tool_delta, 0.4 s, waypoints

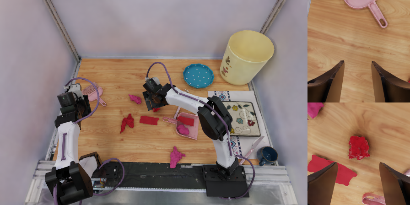R 0 896 509, -16 87 46, 94 0 33, 69. L -361 820 443, -14 68 72, 98 -1 20, 43. Camera 966, -1 86 51, 100 2 0

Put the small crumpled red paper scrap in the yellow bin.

R500501499500500499501 L506495501503503499499
